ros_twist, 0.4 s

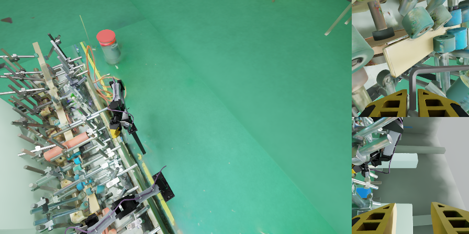R 116 -67 1251, 49 86 15, -16 -8 98, 30. L 470 242 994, 4 -73 -68, -20 -67 71, 5. Camera 8 502 2270, -25 -41 -88, -85 53 0

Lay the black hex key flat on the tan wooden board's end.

right_twist: {linear: {x: 0.000, y: 0.000, z: 0.000}, angular: {x: 0.00, y: 0.00, z: 0.00}}
right_gripper: {position: 0.030}
left_twist: {linear: {x: 0.003, y: -0.005, z: -0.029}, angular: {x: 0.05, y: 0.06, z: 0.02}}
left_gripper: {position: 0.000}
